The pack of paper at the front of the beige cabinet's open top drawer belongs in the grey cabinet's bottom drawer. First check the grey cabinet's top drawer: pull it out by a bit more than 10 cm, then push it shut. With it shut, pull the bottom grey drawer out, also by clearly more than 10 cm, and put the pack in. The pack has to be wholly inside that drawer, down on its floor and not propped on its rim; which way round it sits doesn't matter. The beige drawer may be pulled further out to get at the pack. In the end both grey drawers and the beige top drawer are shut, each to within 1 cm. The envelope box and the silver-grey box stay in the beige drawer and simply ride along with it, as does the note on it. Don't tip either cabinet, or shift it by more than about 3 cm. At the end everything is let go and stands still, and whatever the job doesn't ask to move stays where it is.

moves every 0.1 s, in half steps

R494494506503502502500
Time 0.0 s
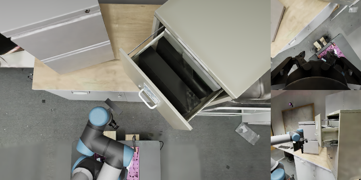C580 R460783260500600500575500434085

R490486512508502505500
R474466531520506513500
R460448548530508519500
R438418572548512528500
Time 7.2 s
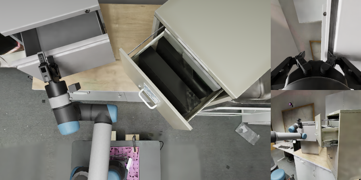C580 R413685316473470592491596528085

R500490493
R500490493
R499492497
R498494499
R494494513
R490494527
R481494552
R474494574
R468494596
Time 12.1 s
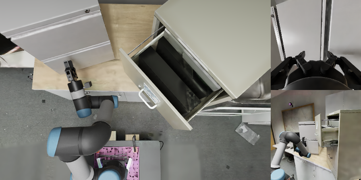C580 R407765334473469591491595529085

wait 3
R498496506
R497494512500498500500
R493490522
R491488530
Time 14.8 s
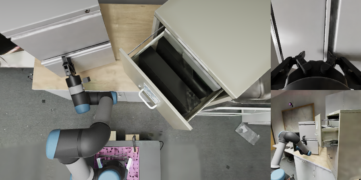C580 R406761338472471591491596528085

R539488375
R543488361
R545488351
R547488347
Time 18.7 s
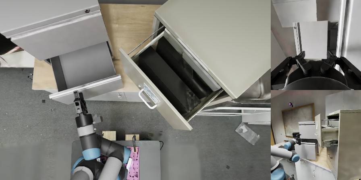C580 R429742291476496597496600503085

R579364505462532504500
R596352502460540508500
R611344497457548508500
R623334488453554510500
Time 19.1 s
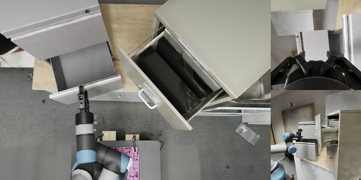C580 R441725292491512599492599487085

R635326481452558512500
R641320471449560513500
R644318463449562513500
R645316455448562514500
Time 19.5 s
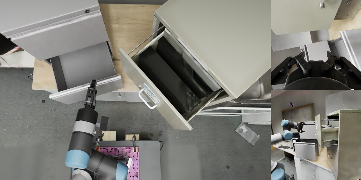C580 R457705291513533593481593470085

R645318450448564514500
R646320441445564515500
R647322437445566515500
R654332432445566515500
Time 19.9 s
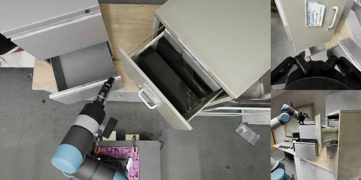C580 R475683285533554577466583456085

R661342429445566515500
R657370436452560512500
R652396443460554510500
R625428456470540507500
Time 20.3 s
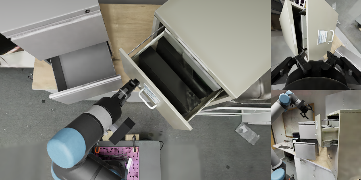C580 R494667278546570554450571451085

R599450468479530503500
R565470480487518501500
R539482487494510501500
R520488491497506501500
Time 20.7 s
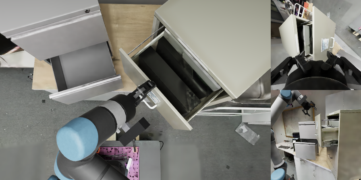C580 R504663275550574544444567451085

R510492495
R505494496
R502494497
R499496497
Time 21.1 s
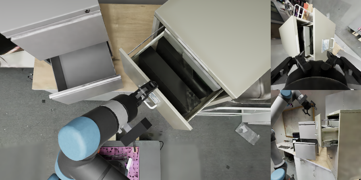C580 R504662275550575543443566451085

hold
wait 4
R502508504
R507516504
R517536511
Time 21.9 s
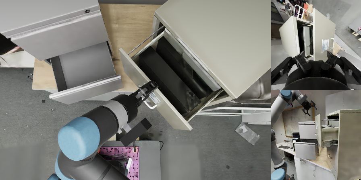C580 R505663275551575543443567452085

R525556516499500502500
R534572521498500503500
R539584525
R532578520497500505500
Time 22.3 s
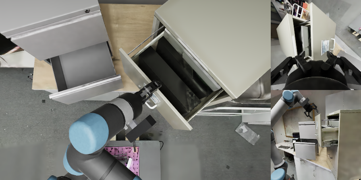C580 R508670277550575543443566451085

R525570513
R508554503
R497540493
R484528485
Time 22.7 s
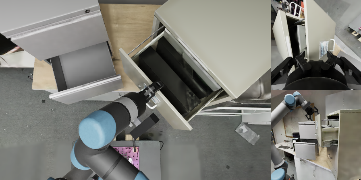C580 R510677278549576542442564451085

R476520478
R457512463495500504500
R441508451494500506500
R416506430491500511500
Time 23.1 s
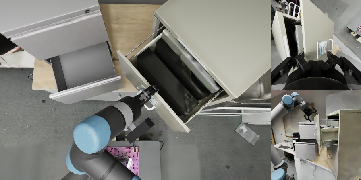C580 R506679274548577541441564450085

R398504414489500514500
R393504411488500516500
R395504412486500515500
R414504426490500512500
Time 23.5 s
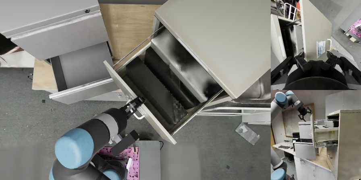C580 R494678265545581538438558448085

R432506443492498509500
R455506462494498506500
R472506477495498504500
R482506487
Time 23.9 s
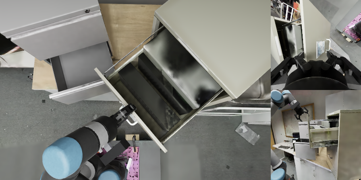C580 R488678259543583536437556446085

R490506494
R493504496
R495506497
R497506498
R497506498
R497506498
R499496502
R501486506501498503500
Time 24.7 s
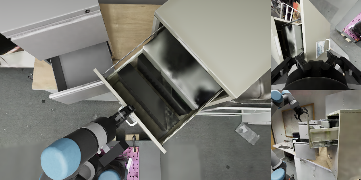C580 R487678259542583536437555446085

R512458515506496506500
R522430526510494506500
R535404539515490510500
R547384549520486510500
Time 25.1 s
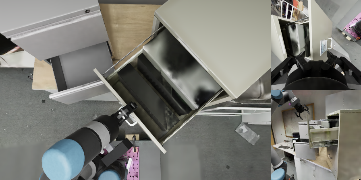C580 R489671261539583540436556447085

R562394563520484517500
R575408576521482523500
R591458588515482536500
R603502599510482547500
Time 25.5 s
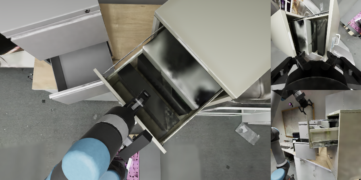C580 R497660270528583548435554446085

R601554595501484558500
R595592586494486565500
R572618562484488566500
R548634540477490566500
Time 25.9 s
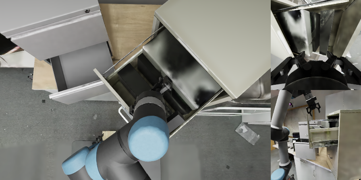C580 R508669280504588548427535441085

R522638514472492563500
R500636496468494558500
R490612486471496546500
R485590483476496537500
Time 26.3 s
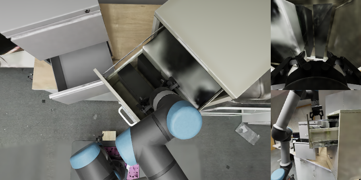C580 R509684281482591537424510436085

R489560488484498525500
R494538491490498515500
R496520495495500508500
R498510496
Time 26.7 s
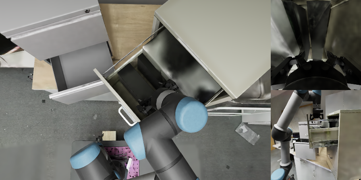C580 R508690280474591532424501435085

R499504497
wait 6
R498508499
R498514499
R495536497
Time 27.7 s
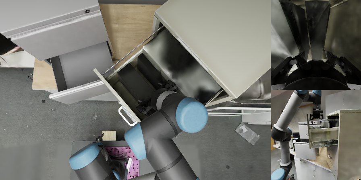C580 R508691279473591531423500436085

R493554496
R493568496
R493576496
R497578498
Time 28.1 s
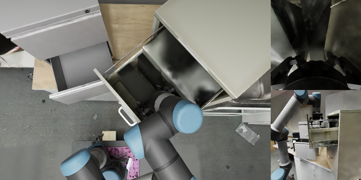C580 R507698278473591531423499436085

R498578499
R500566500
R500556500
R500538500500500500460
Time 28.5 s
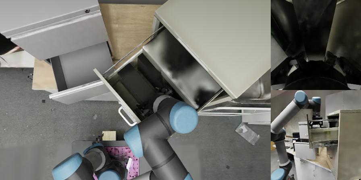C580 R507707278473591531423499436085

R502522501500500500460
R501512503501500498460
R501506503
R501502503501500498460
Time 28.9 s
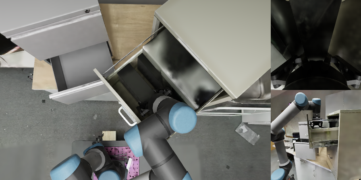C580 R507709278474591531423500436058

R502502501500500500460
R502502501500500500460
R502502501500500500460
R501502503500500500460
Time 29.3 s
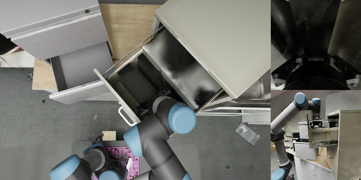C580 R507709278474591531423500436053

R501502503500500500460
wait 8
R500490500
R498476499
R501446498
R502418501
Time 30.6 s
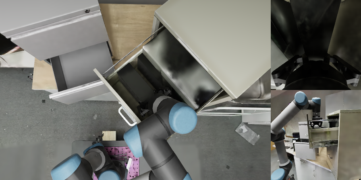C580 R507706278473591531423500436052

R508396503502498497490
R512384503504498493490
R512374503510498488490
R512370503516498482490
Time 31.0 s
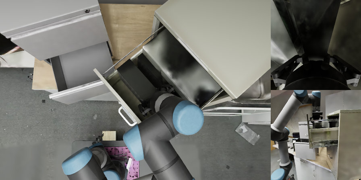C580 R508693278475591532424502435053

R501366498524500473490
R493364493529500466490
R481364485534500462490
R472366477537500457490
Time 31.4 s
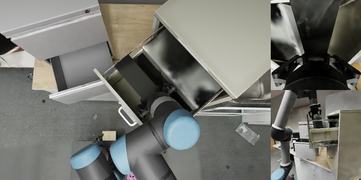C580 R508678277486590541425518436052

R468366475538500455490
R466364476540500452490
R465350477546500446490
R465336480549498441490
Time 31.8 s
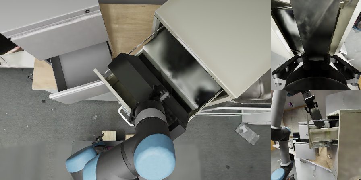C580 R504662274503583555430541441052

R459336493548498443490
R453342503546498446490
R424372537536496459490
R396398567526496469490
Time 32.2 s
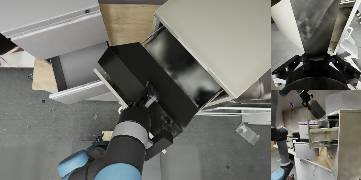C580 R499645275518570569442564450052

R363432600518492479490
R336458624513490487490
R318476638512486489490
R306486645513484491490
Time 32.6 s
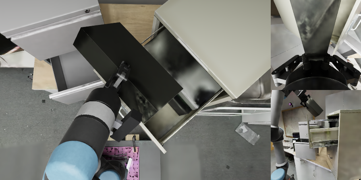C580 R482640288520566573448570451052

R297490644514482490490
R291492640516480489490
R284490628519476486490
R277488617521474485490
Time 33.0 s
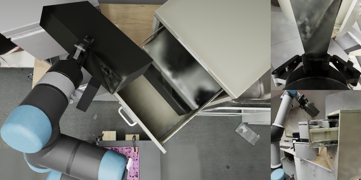C580 R458640305517562577455574450052

R269488595522474483490
R262490576521476485490
R262506536515484491490
R263520501509494496490
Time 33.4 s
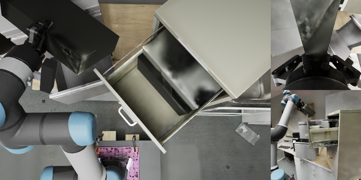C580 R431641315513556582465580451052

R280538448500506504490
R297554409492518512490
R348570385483532520490
R394580371477542525490
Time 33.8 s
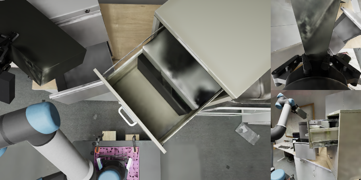C580 R407648307515559579459576451052

R450596385470554536490
R492606400466564542490
R522610428468574551490
R540608447468580553490
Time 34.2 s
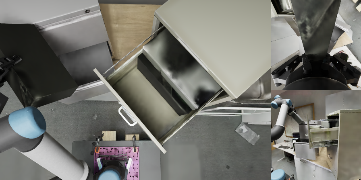C580 R403661295522573565435561454053

R545602470476586556490
R549598486479590555490
R546592503486594555490
R541588514492596554490
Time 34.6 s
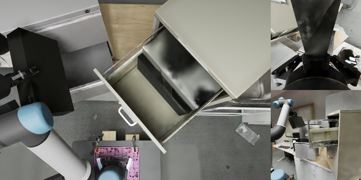C580 R408674293525584548411539478053

R538586526497598550490
R534584536502600546490
R531586544506602542490
R532588551510602540490
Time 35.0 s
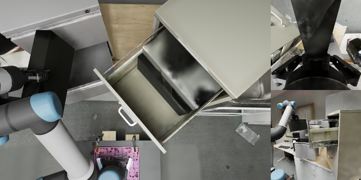C580 R413685297525590536404521516053

R532598561514604535490
R534606569517604530490
R537626583518606523490
R540642594517608518490
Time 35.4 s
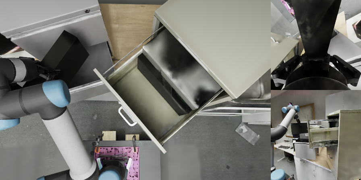C580 R416699305528591529418507557053

R543662603514606511490
R544678611512604508490
R541692607508594503490
R538698600506586502490
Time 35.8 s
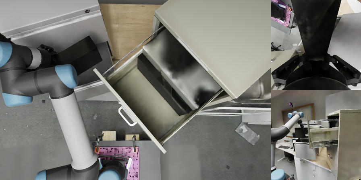C580 R421720318535592519449502586053

R527690577504562500490
R517678556503542499490
R509644534503524499490
R504612519503512499490
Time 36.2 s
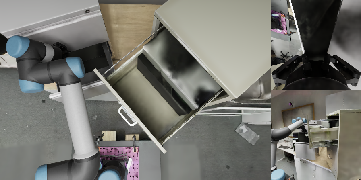C580 R424742325538592511468501595052

R502572511503506499490
R503538507
R502514504
hold
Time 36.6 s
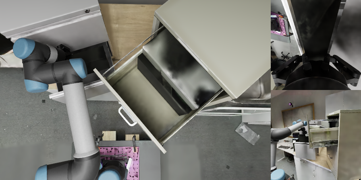C580 R424750326539592511470502595052

R501494503
R501490503
R502492501
R500492500
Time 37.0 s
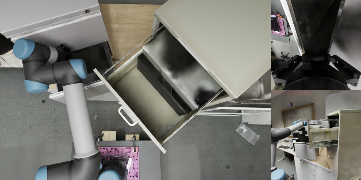C580 R424749326539591512470500595052

R500494500
hold
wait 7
R500512500
R499522502
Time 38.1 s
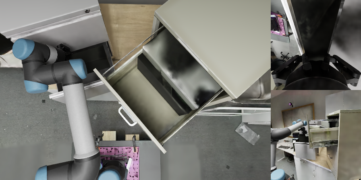C580 R424748326539591512470500595052

R499548502
R500570500
R498602499
R499628497
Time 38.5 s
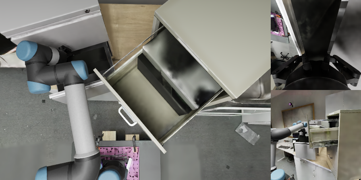C580 R424756326539591512470500595052

R499648497
R499660497
R499668497
R499670497
